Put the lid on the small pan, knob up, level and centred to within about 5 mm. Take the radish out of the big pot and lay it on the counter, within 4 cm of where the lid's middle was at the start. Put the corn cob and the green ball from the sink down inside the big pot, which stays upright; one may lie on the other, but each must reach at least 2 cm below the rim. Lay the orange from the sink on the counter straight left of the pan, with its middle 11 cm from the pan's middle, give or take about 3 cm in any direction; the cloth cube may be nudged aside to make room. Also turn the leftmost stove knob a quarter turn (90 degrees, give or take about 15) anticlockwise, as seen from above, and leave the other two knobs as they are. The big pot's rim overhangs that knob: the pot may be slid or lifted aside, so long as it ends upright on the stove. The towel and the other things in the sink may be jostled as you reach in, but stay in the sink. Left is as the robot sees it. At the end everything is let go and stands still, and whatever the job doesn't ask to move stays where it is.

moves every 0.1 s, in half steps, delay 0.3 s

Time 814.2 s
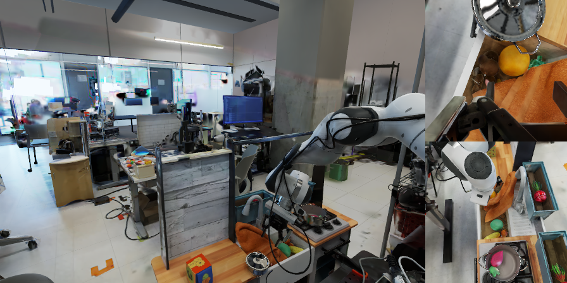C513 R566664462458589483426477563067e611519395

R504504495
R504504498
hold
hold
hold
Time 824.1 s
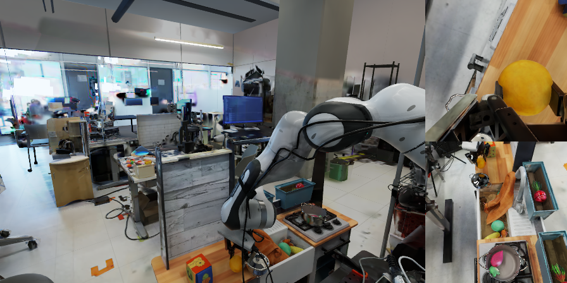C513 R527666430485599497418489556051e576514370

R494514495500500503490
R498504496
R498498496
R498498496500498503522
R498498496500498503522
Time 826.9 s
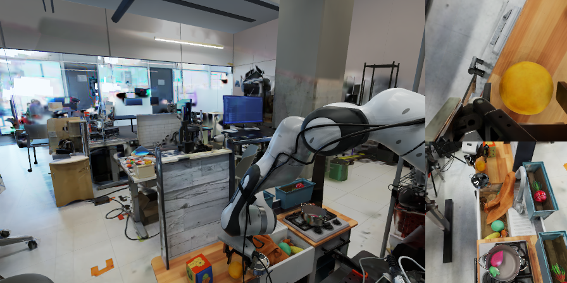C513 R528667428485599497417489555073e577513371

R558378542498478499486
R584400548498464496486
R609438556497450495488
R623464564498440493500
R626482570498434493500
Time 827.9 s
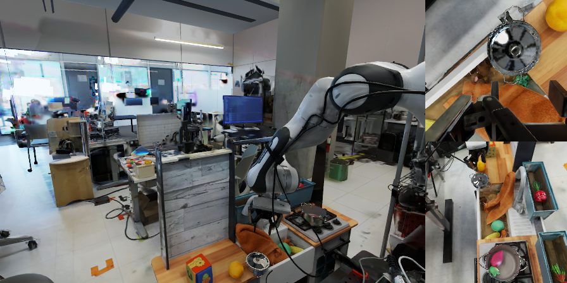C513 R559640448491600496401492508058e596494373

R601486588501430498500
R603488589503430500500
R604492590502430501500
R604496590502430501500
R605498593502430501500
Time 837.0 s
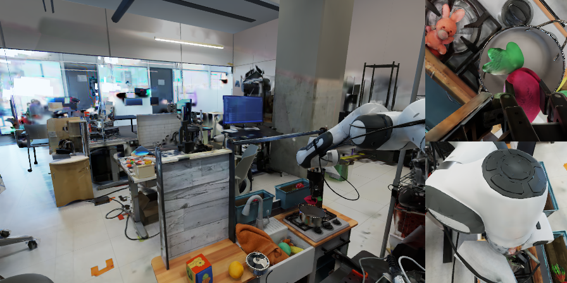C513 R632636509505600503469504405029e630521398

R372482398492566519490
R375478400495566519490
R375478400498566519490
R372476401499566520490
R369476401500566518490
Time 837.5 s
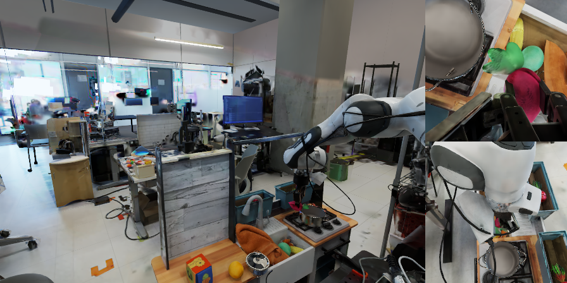C513 R606638493494600496435493425029e621511394

R369476401502566520490
R372476401502566520490
R372476401503566518490
R375476403505566517490
R375476403507566516490
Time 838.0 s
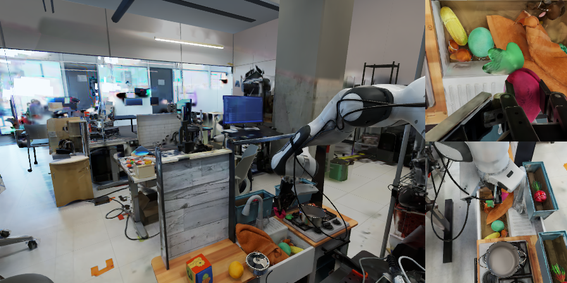C513 R578641478481598503409484461029e611503387

R375476406507564516490
R377480407510564516490
R379482411510562516490
R385494426508556512490
R389506443507548511490
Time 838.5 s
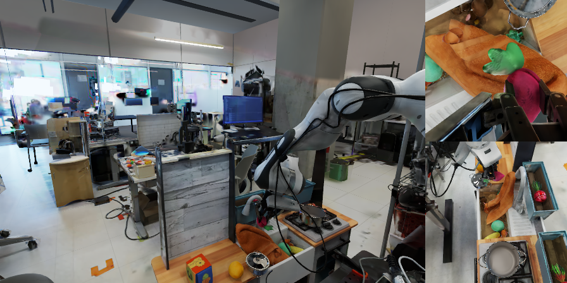C513 R552642463476595518403475500029e598501380

R399530475506534508490
R408552502506524505490
R419570529503516503490
R428580547503510503490
R431584560503506503490
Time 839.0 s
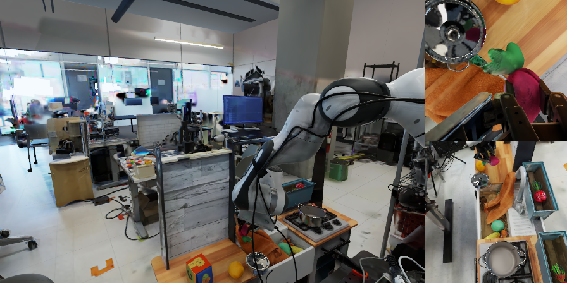C513 R532646452476593526407470521029e585505373

R428586566
R436580556
R442572546
R455562533
R465552523499500504490
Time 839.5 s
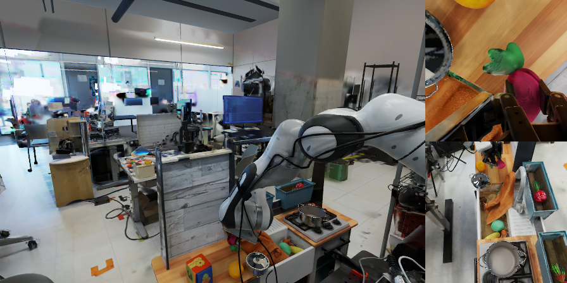C513 R522661460478593530408470524029e575522373

R475542515
R481536510
R488518506
R493502502496500502490
R498498496494500501527
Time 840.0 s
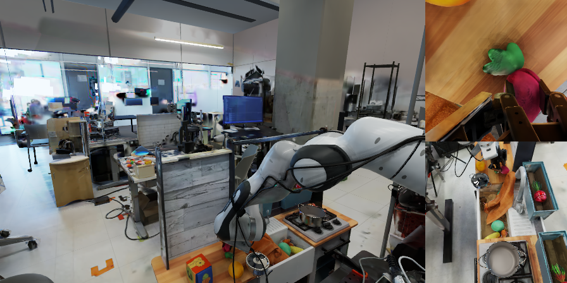C513 R518673462477592531408469524029e573536374

R501498496494500501527
R501498496494500501527
R499496494494500501520
R498494496494500501510
R497492497
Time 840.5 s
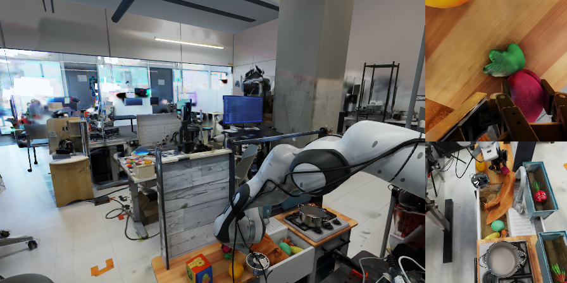C513 R518674463477592531408469524046e572538374

R497492497
R497490500
R497490500
R498492499
R500494497
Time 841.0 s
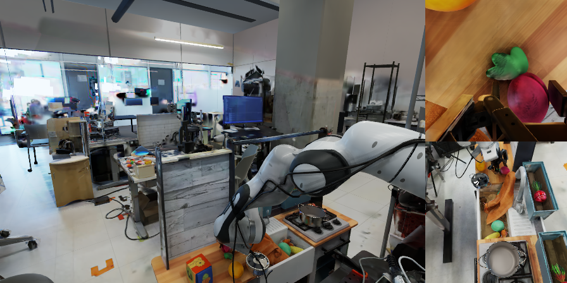C513 R518674462477593530408470524057e573538374

hold
R503500497
R503502497
R503502497
R503502497
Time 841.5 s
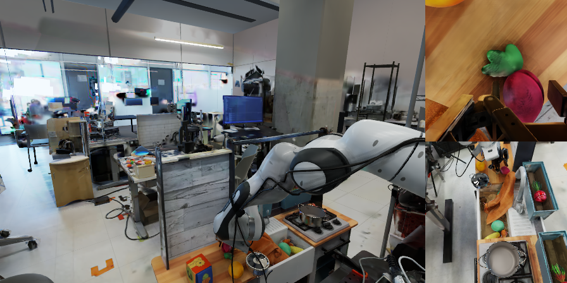C513 R518673462477593529408470525057e573537374

R503502497
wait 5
R510482485
R520466472498500499500
R523430472500500500500
R519396477
R532370470
R547358458
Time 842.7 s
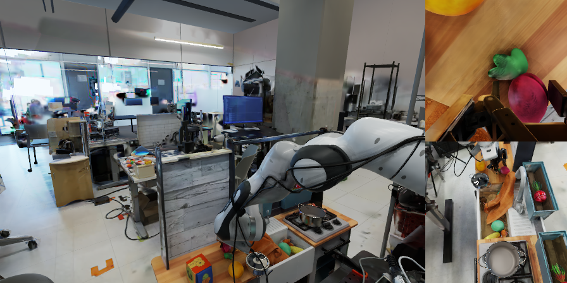C513 R519671460478593528408471526057e574531373

R586356449497496497500
R621358444494496495500
R659382473491496495480
R682404499488496496480
R691436529485496496482
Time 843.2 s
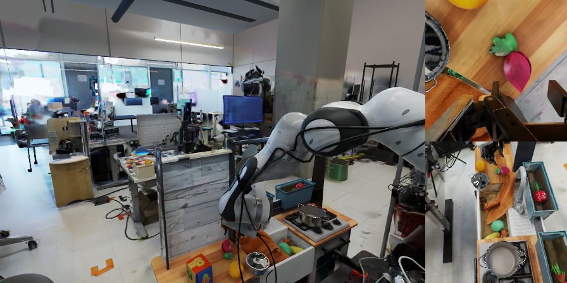C513 R527648456478594527408471525057e580511371

R687458555485494496492
R678472570488494496500
R670480579488492496500
R665484586489492494500
R662484593491492495500
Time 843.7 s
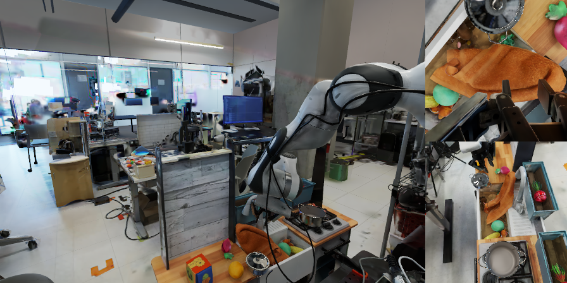C513 R563636462481596519406477527036e597494373

R658482603491492495500
R659484609491492495500
R661488613492492494500
R663496617492492494500
R663502620492492494500
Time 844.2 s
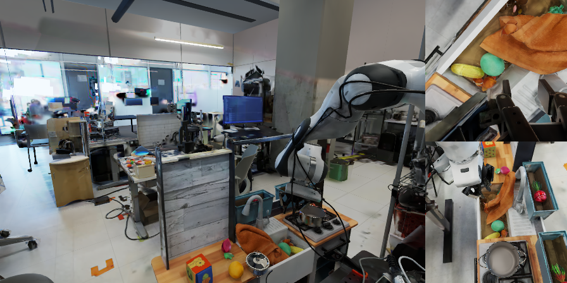C513 R597632474485598510405482526036e610493380

R663506623492492494500
R654516621495492493500
R647526617495492493500
R626540608497492495500
R611552604499492494500
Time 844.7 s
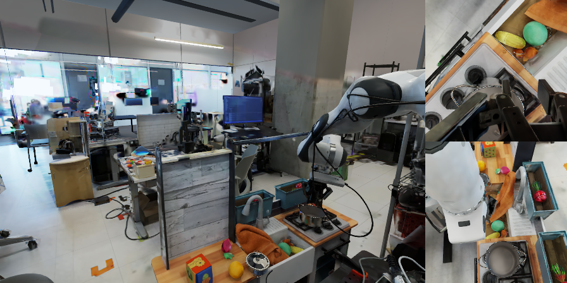C513 R630628490487599503404487526036e622500388

R583552588501492496500
R562550576503492497500
R532536559503492497500
R510524547504492498500
R498514537504492498500
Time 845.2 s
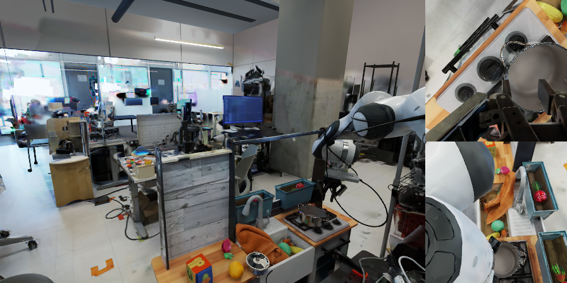C513 R651633501489599501404489525036e632513396

R493510531504494498500
R495508525501494498500
R495510522
R498508522
R500504518
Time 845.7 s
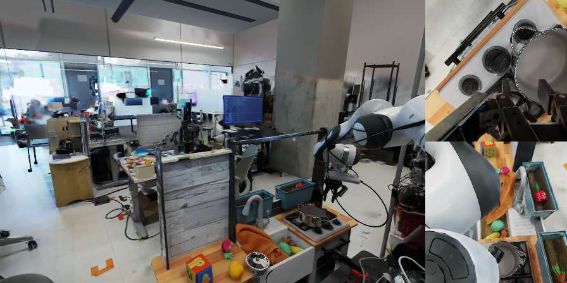C513 R653635505489599501404489524036e634520398

R503498515
R504494508
R503494503
R501496498
R500498497
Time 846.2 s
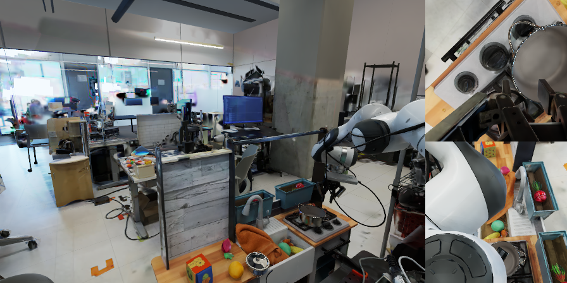C513 R653637507490599501403490522036e634523399

R498498496
R498498496
R498498496
R498498496
R498498496
R498498496
R498498496
R498498496
R499510507502496501500
R500522518502490501500
R500546526502478501500
R499568533502470501500
R499582533503468503500
R499588530503470503500
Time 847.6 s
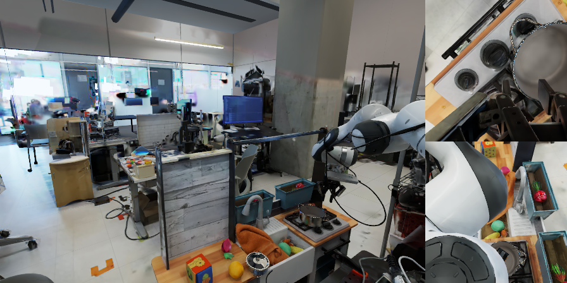C513 R653638508490599501402490518036e635526399

R500586528504480501500
R498578527507490501500
R498566522506496499500
R499554517
R499534514
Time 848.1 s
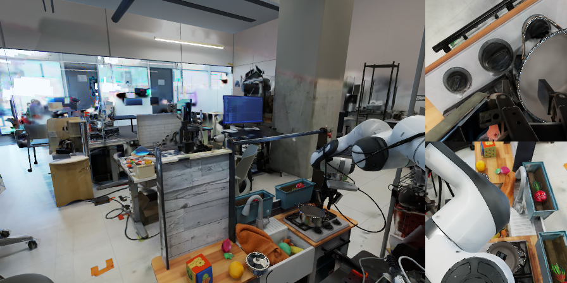C513 R652651509489599498401489502036e637538401

R500518510504500501500
R500506513506500499464
R500502513506500499464
R500504513506500499466
R500502513506500499476
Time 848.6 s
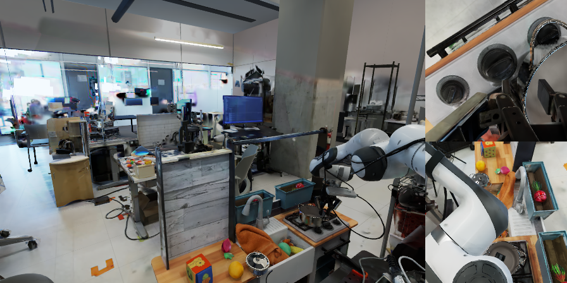C513 R652657508489599497401489502034e638545401

R500504513506500499486
R500504513506500499494
R501504511506500499494
R501504508503500500494
R502504504
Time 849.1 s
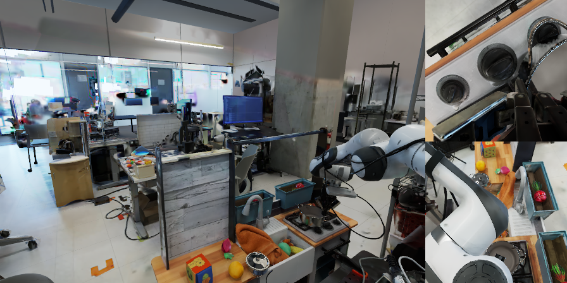C513 R652657509489599498401489502006e638545401

R502504504
R502504504
R502504504
R502504501
R500504500
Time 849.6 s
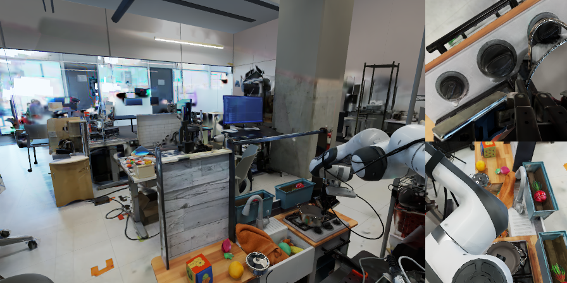C513 R652657509489599499401489501006e638545401

hold
hold
R500504497
R500504497
R500504497
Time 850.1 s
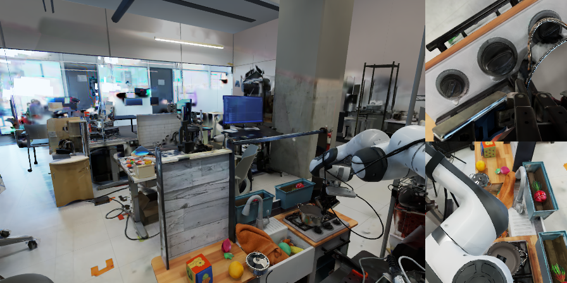C513 R652657510489599500401489501006e638545401

R500488497
R500474497
R495466496500514500494
R490458497500528500494
R484458495500546500494
R475460493499558502494
R470464489499564502494
R472466487499568502494
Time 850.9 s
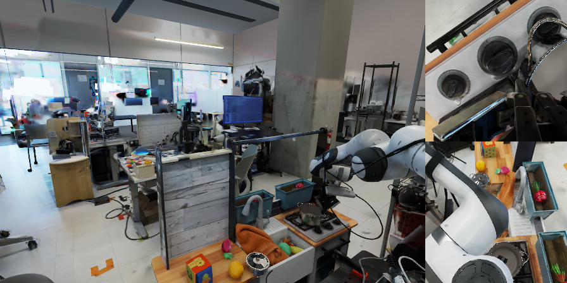C513 R652657511490599501401490511006e637545401

R473466486499570502494
R476466485499570502494
R477466484500570500494
R479466485500570500494
R477464484502572501494
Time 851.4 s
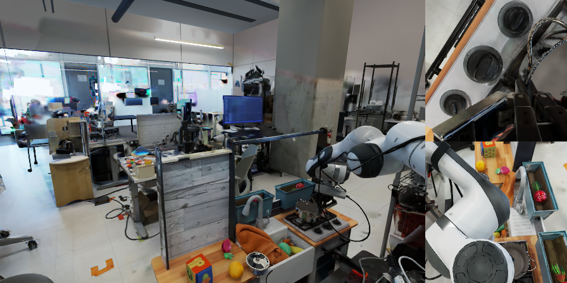C513 R647656511491599504413490548006e633541401

R477464484500572503494
R479464485500572503494
R479464485500572503494
R483468486502562501494
R485474487502554501494
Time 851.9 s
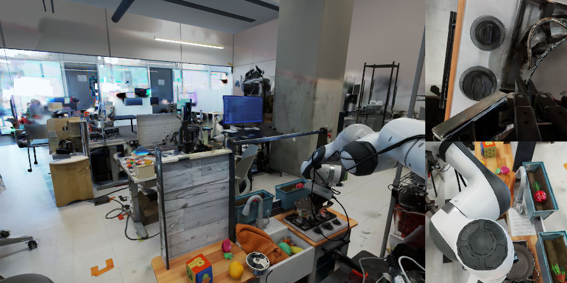C513 R643656511494600508440490579006e627538401

R491486495503540503494
R495496506505528504494
R502498501503518503494
R502502494502512501494
R501498496502508501494
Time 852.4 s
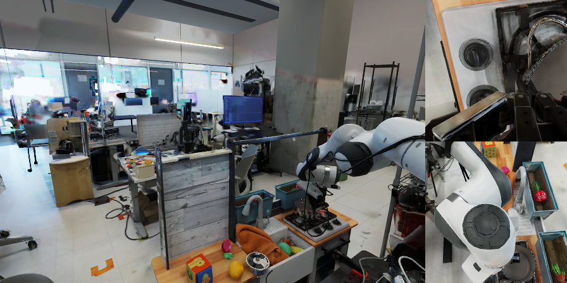C513 R640657510496600509464490593006e623537400

R501496496502508501494
R501496496502506501494
R501496496502506501494
R501496496502506501494
R501496496502506501494
R503496497
R501496496
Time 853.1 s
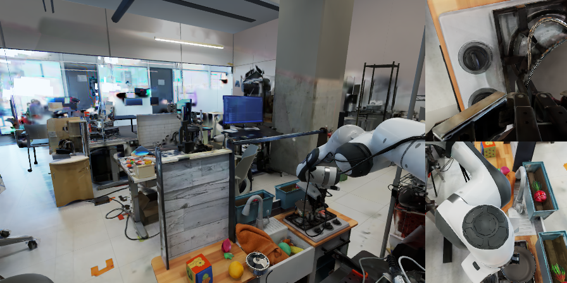C513 R640657510496599509467490594006e622538400

R501494496
R501494496
R501494496
R501496496
R501494496
